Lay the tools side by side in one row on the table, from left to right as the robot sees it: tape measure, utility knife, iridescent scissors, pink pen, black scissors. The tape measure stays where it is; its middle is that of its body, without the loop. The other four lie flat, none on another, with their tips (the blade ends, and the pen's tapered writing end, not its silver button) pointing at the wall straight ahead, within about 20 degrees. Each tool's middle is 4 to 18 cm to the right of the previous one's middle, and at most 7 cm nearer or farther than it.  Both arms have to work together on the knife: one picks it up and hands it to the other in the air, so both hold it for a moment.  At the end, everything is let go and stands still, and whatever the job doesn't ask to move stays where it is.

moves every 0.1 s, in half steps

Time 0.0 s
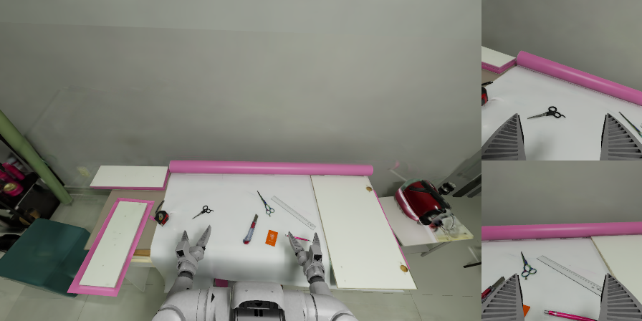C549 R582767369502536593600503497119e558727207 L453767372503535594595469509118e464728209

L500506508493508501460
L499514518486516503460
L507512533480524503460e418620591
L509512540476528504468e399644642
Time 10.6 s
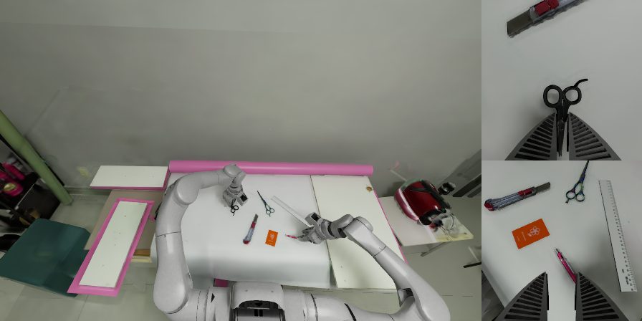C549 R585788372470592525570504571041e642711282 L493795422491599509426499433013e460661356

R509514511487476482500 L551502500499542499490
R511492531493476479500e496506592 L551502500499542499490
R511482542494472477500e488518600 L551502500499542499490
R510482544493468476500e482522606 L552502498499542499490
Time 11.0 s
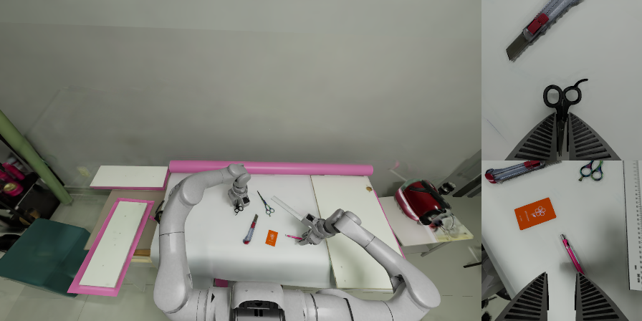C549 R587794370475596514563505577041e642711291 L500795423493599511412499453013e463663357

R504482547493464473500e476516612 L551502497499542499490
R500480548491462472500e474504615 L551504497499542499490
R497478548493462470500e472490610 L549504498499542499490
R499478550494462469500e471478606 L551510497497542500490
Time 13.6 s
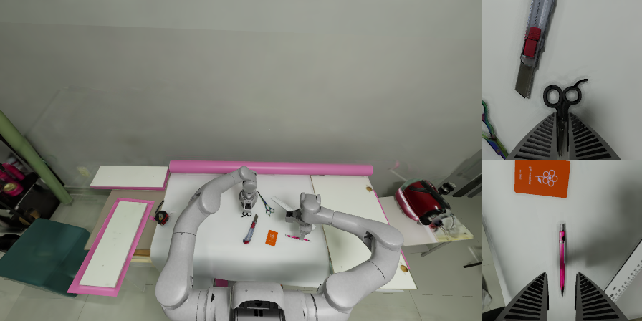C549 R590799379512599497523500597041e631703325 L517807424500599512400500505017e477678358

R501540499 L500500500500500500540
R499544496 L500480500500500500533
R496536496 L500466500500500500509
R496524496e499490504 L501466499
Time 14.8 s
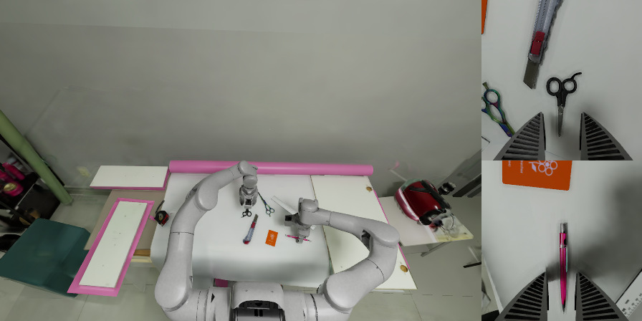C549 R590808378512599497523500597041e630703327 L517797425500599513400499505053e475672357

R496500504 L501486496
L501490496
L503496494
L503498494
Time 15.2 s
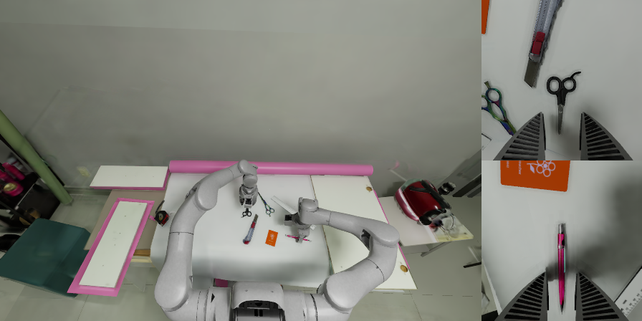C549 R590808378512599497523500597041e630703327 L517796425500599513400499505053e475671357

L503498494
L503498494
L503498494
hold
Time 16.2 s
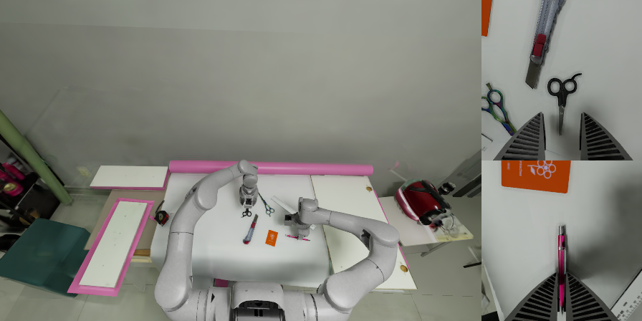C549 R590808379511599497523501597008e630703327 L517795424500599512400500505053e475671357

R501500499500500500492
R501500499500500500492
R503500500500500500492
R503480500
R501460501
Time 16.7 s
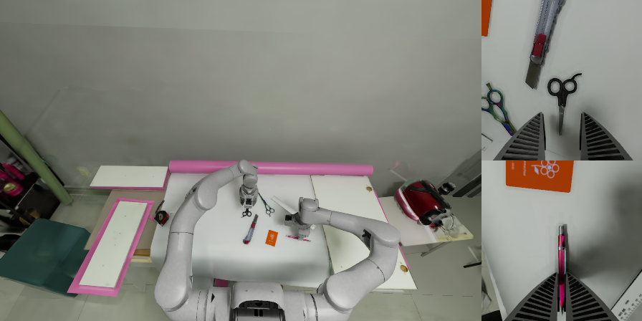C549 R590806378511599496523501597008e631702327 L517795424500599512400500505053e475671357

R500436506
R501424507
R501448510
R501478510e501478501
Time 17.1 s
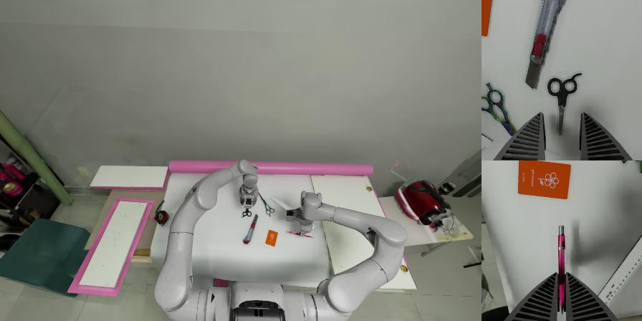C549 R590796378511599496523501597008e632696327 L517795424500599512400500505053e475671357

Re501488501
R500496506
R499498504
hold
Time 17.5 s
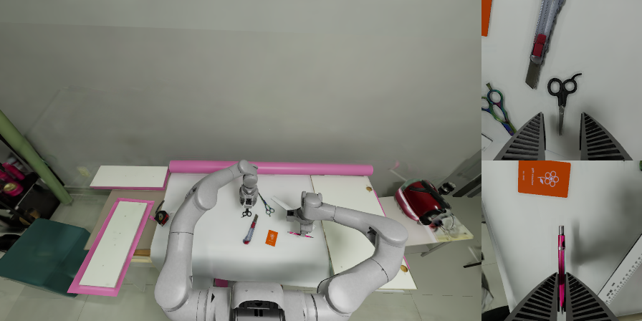C549 R590796378511599496523501597008e631694327 L517795424500599512400500505053e474670357

hold
R479500510500488500492 L486492483503500503500
R458500517500478500492 L472486466504500504500
R442498521500470500492 L457476463509498506500
R436498524500466500492 L452472461510498507500
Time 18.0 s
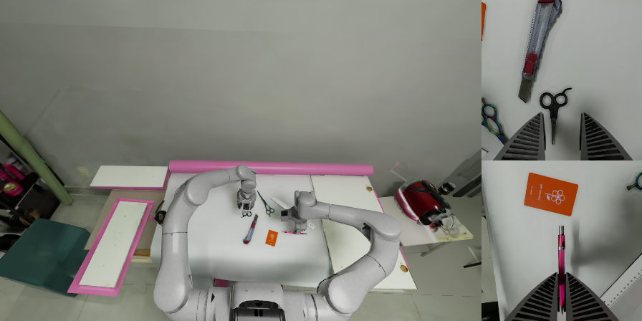C549 R581795381511599498507501600008e628693332 L512793415497599514400496506053e467661356

R453500519500474500492e475470531 L465478473507498504500
R455500517500474500492e475466531 L463478475507498504500
R445492530503470500492 L456478465510498507500
R451496524503474500492 L460478469510498504500e453464482
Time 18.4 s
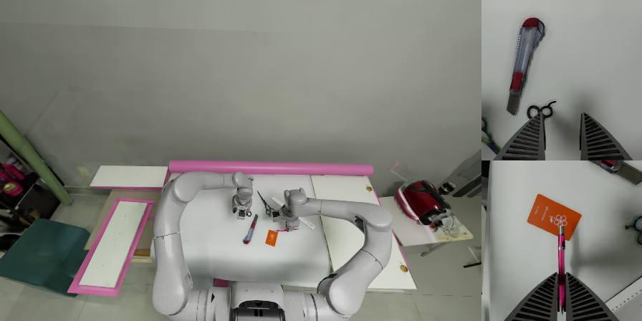C549 R572795385511599501490501600008e623689338 L505790408494598517400493505053e460652353

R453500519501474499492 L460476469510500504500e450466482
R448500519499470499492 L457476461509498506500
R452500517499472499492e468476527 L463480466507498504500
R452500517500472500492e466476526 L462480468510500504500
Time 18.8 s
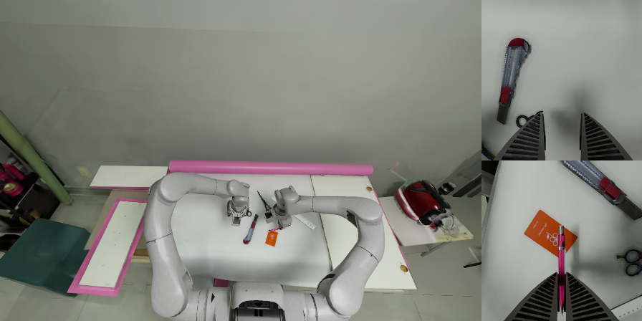C549 R562796388511599503469501595004e616686344 L497786399490597522401489505053e451645348

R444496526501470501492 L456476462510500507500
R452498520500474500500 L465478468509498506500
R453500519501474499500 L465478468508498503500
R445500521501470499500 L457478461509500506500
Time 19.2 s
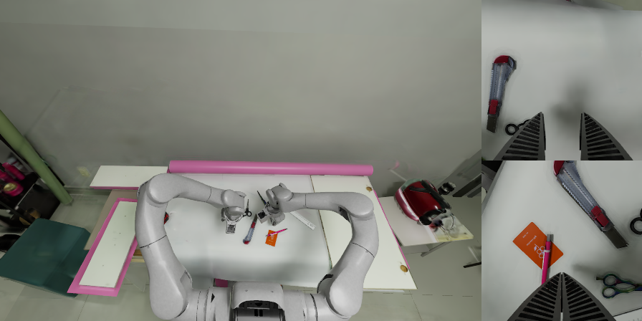C549 R551795393510599506451500587000e611684347 L489782389486595527401485504053e446639344

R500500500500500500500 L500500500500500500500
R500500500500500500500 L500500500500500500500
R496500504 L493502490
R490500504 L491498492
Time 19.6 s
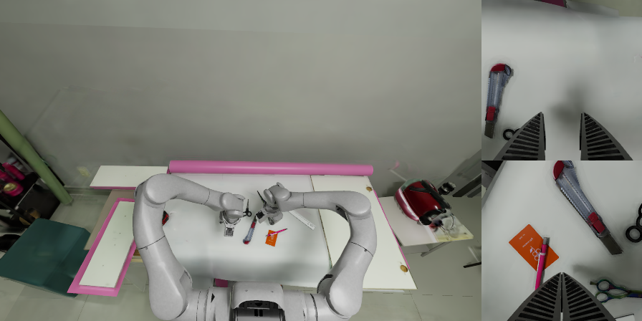C549 R550795394510599506449500586000e609684348 L488782387486595526401484505053e445638343

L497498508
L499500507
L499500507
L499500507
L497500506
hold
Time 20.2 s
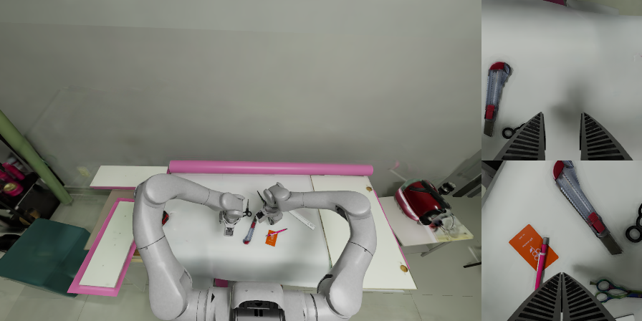C549 R550795394510599506449500586000e609684349 L488782388486595527401484505053e445638343

hold
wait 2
R523504491500510500540
R542508486500516500540
R542508486500516500530
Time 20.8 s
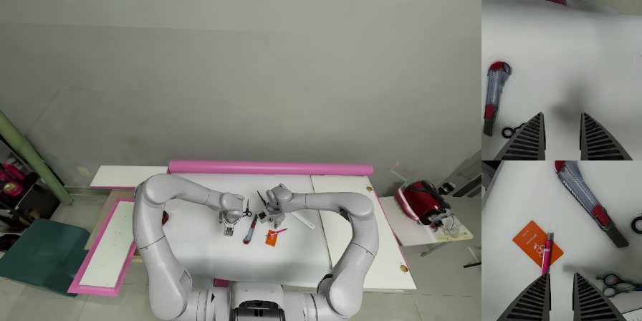C549 R554796392511599506454500589036e612684347 L488782388486595527401484504053e445638343

R535506487499514501508
R531506489500512500500
R530504490500512500500e511486491
R523504491500510500500e507484493
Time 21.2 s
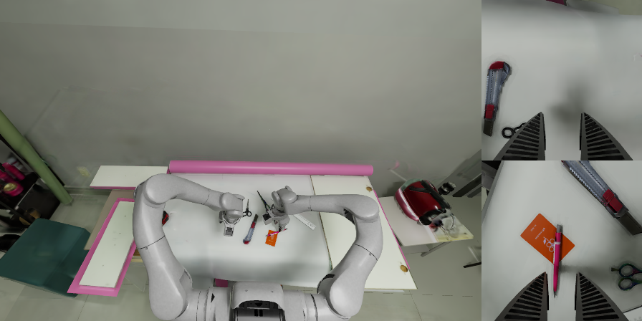C549 R560797390511599504461500592041e615684345 L488782388486595527401484504053e445638343

R518498501501508499500
R516500499
R516502496500506500500
R514502494
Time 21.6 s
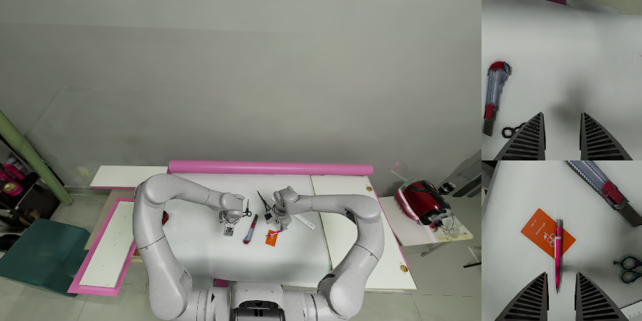C549 R562798390511599504464500593041e616683344 L488782388486595527401484504053e445638343

R516502496500506500500
R514500497
R510500496
R506500497
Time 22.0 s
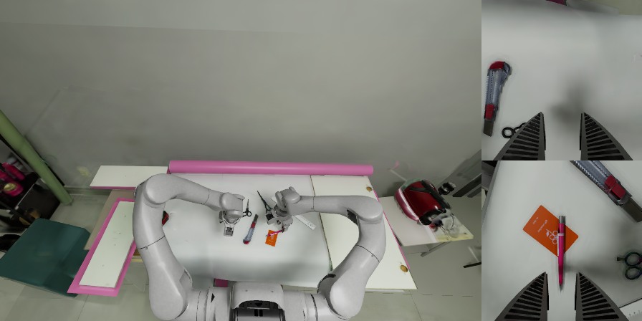C549 R564798389511599504466500594041e617683343 L488782388486595527401484504053e445638343

hold
hold
hold
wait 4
R499518499
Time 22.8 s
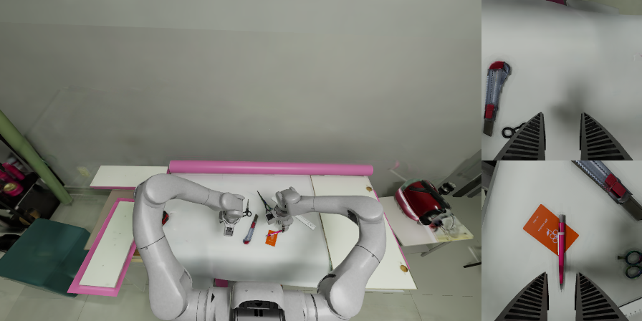C549 R564798389511599504466500594041e617683343 L488782388486595527401484504053e445638343

R499530499500502500500
R500536494
R500524494
R499520496
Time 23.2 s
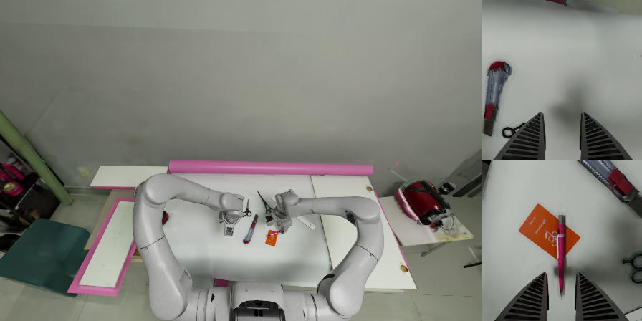C549 R564802389511599504467500594041e617686343 L488782388486595527401484504053e445638343

R499518499
R500520497
R500518497
R501514499
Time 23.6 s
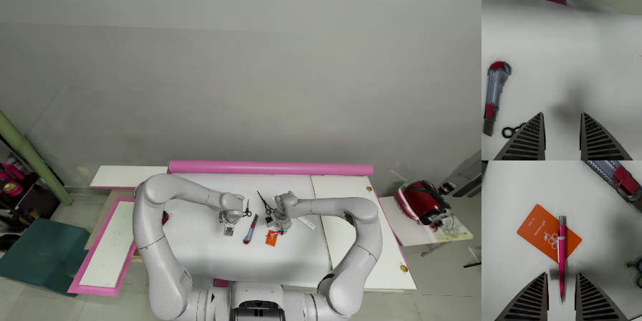C549 R564805388511599504467500594041e617688343 L488782388486595527401484504053e445638343

R500512500
R500514500
R500516500
R500510500
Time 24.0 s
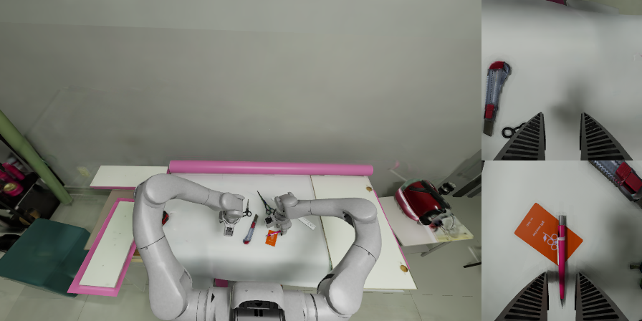C549 R564807388511599504467500595041e616689344 L488782388486595527401484504053e445638343

R500506500
hold
hold
hold
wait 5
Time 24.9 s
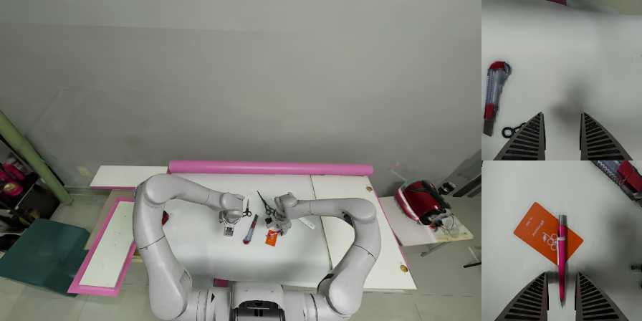C549 R564808389511599504467500594041e616689344 L488782388486595527401484504053e445638343

R499500499500500500460
R499500499500500500460
R500500500500500500478
R500500500500500500493
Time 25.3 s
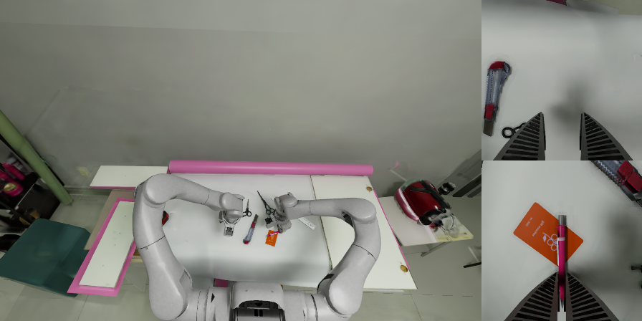C549 R564808389511599504467500594008e616689344 L488782388486595527401484504053e445638343

R500500500500500500493
R500500500500500500493
R500480500
R500460500
R500436503
R500422503
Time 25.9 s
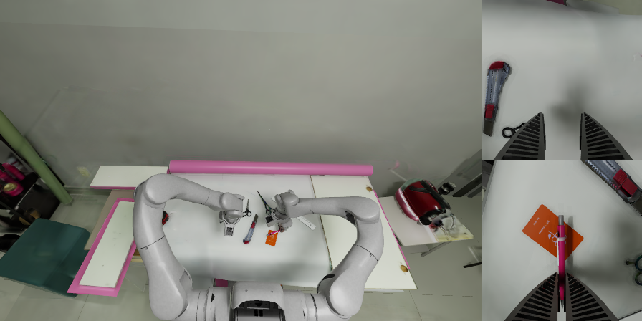C549 R564801387512599503467501594008e617685343 L488782388486595527401484504053e445638343

R499446507
R497476508
R497492503
R499494501
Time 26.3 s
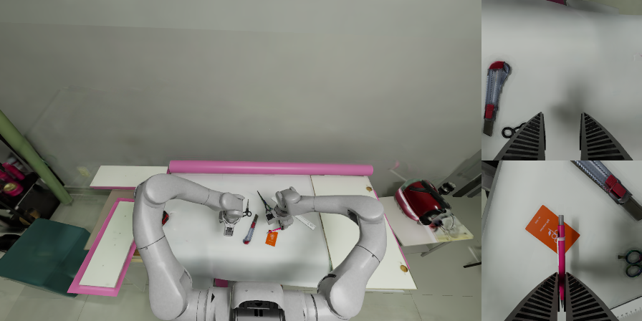C549 R564797388512599504467500594008e618682343 L488782388486595527401484504053e445638343

R499494501
R499496501
hold
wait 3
R480498509500490500493 L479500496
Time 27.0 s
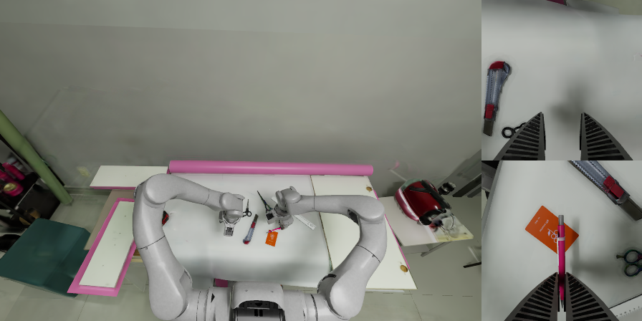C549 R564796388511599504466500594008e617682343 L487782388486595527401484504053e444638342

R460500517500480500493 L458500492
R441500526500470500493 L446498486
R432502526500466500493 L442498482
R453504516500476500493 L463498486
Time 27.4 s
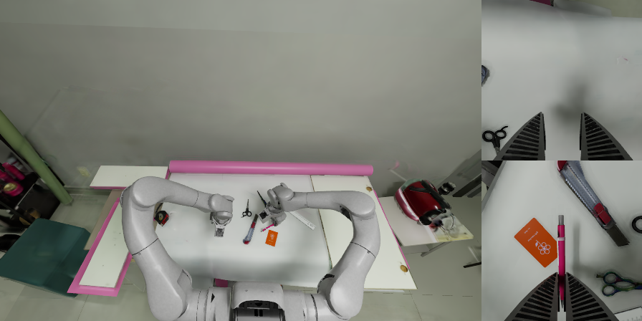C549 R554795393510599506451500587008e611681347 L477782387485595528401484503053e438637339

R453506516500476500493 L472496489
R441504523499468499493 L465498487
R453504516497476500493e462488519 L473500487
R452506514500476500493e462488519 L483498489e473504490
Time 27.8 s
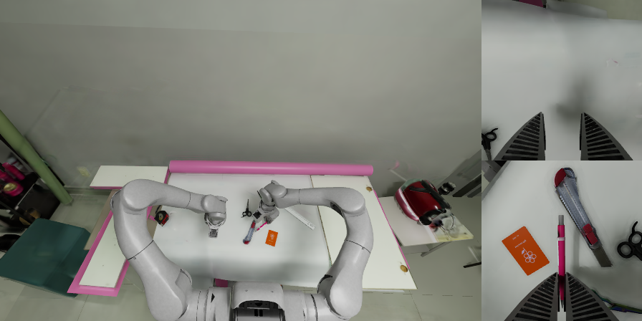C549 R545795396509599507438501578008e605680351 L470782386485595528401484503053e433636336

R444502526501468499493 L480500489e473504490
R455502520500474500493 L483502489
R452504517500476500493 L496500493
R441506523500468500493 L501500493
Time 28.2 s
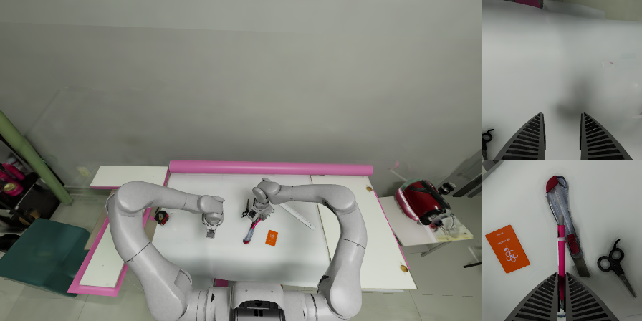C549 R534795402508599509423500564008e597680354 L468782385486595528401484503053e429636335

R452506514499476499493 L501502493
R453506513499476499493e456496513 L501502493
R441506520500468500493e448498513 L501502493
R455504517500474500493 L501500496
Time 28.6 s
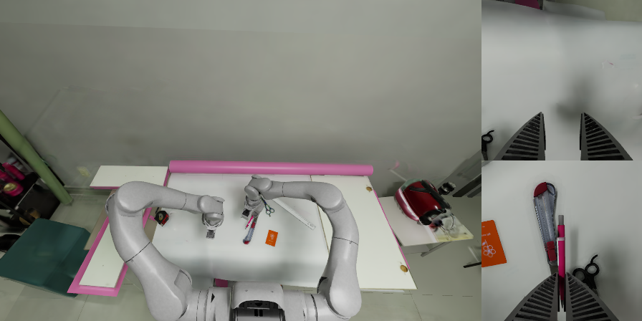C549 R524795406506599510413500549008e588680356 L468782385486595527401484504053e429636335

R455504517500476500493
R442506521499468499493
R453506513499476499493
R452510511499476499493
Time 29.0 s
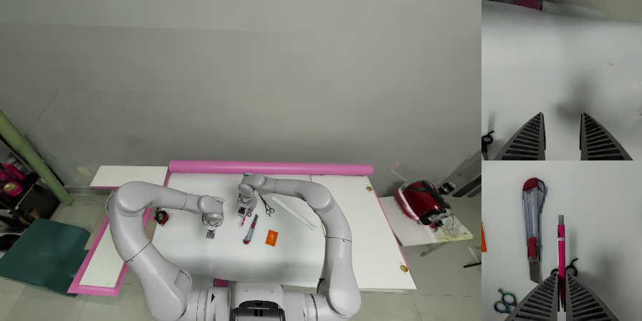C549 R515795409504599511406500535008e581683358 L468782385486595527401484504053e429636335

R439510519500468500493e439520504
R452510511500476500493e449510503
R456516513499476499493
R449518517499472499493
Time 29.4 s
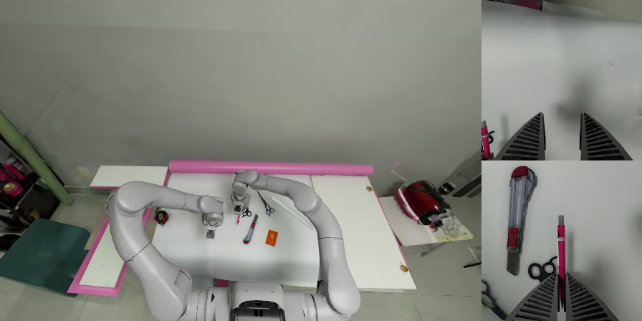C549 R505796414502599512401500516008e570687358 L468782385486595527401484504053e429636335

R453518510500476500493
R466528500499484501493
R477534503499488501493
R480536500499490499493
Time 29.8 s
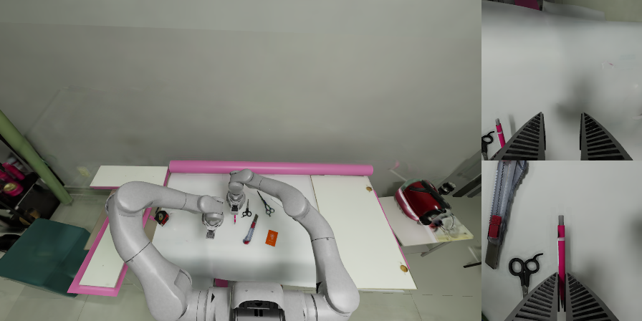C549 R499799417501599512400500507008e563693357 L468782385486595527401484504053e429636335

R486532497499492499493
R491524494
R497520494
R500520497
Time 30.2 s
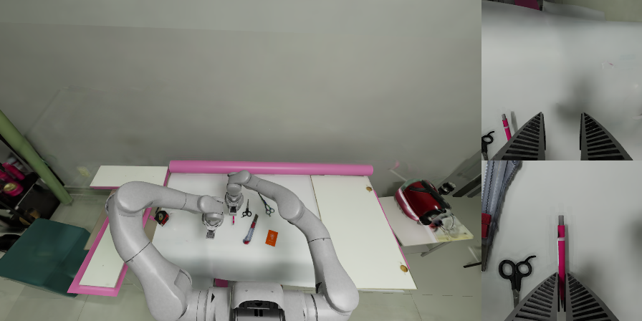C549 R497803417500599512400500504008e559698356 L468782385486595527401484504053e429636335

R503522497
R504522496
R504520496
R503518497
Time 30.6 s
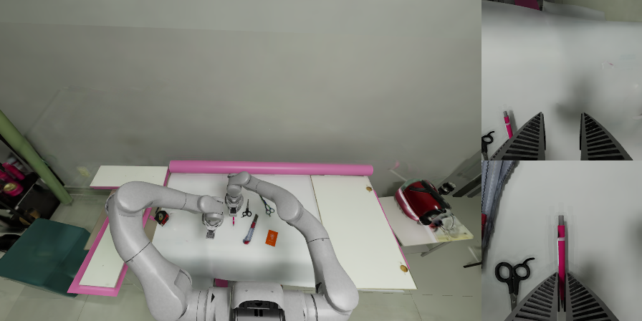C549 R497805417500599512400500504008e558699356 L468782385486595527401484504053e429636335

R503516497
R503512497
R504508496
R504508496
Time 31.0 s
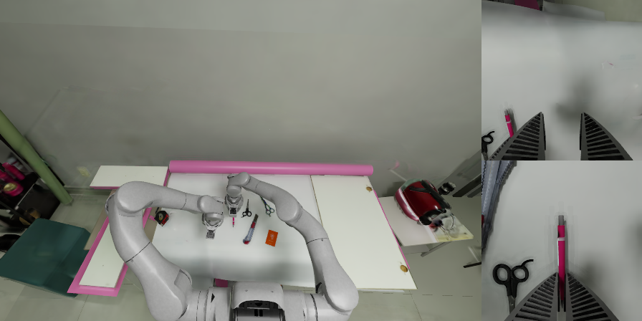C549 R496806416500599512400500503008e557700356 L468782385486595527401484504053e429636335

R503506497
R504506501
R503504500
R500504497
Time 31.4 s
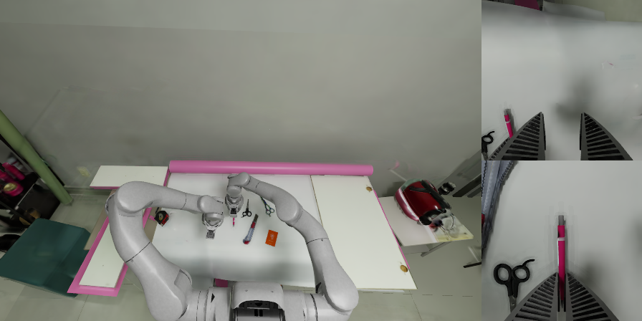C549 R497807417501599512400500503008e557700356 L468782385486595527401484504053e429636335

hold
hold
hold
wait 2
R500500500500500500540
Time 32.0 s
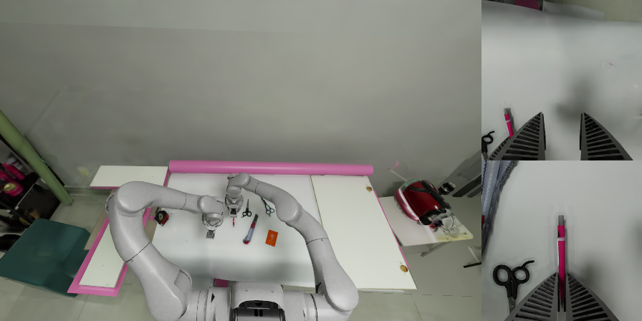C549 R497807416501599512400500503008e557701355 L468782385486595527401484504053e429636335

R500500500500500500540
R504472499500502500536
R508446497497502500513
R531440491490512501506
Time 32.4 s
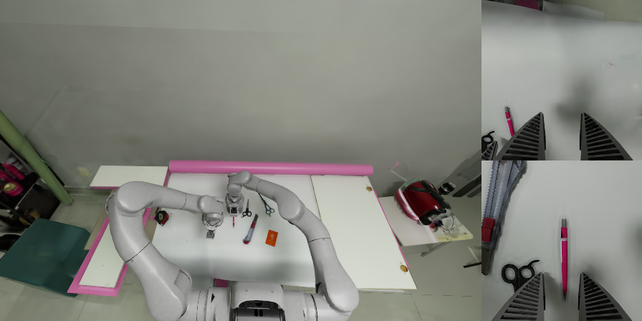C549 R499802414501600509400501505052e560697357 L468782385486595527401484504053e429636335

R548452477484520501500
R544468481487516501500
R547478481486518503500
R555486473482522504500
